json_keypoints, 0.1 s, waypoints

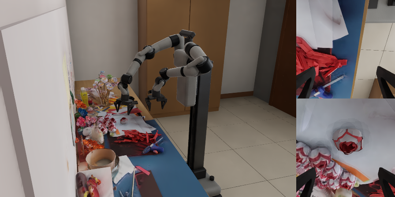R 492 15 95, 17 7 -98, -67 74 -6, 89. L 302 176 158, -1 -1 -100, -100 -1 1, 89. Camera 906 1703 829, -32 -88 -34, -94 34 0
{"right": {"points": [471.1, 6.5, 212.6, 528.2, -25.4, 98.2, 454.9, 55.1, 91.2]}, "left": {"points": [303.2, 177.4, 278.2, 247.6, 175.7, 158.7, 356.7, 176.4, 157.8]}}

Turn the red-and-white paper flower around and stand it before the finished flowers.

{"right": {"points": [471.2, 2.6, 210.0, 528.1, -30.4, 95.5, 453.6, 50.2, 88.1]}}
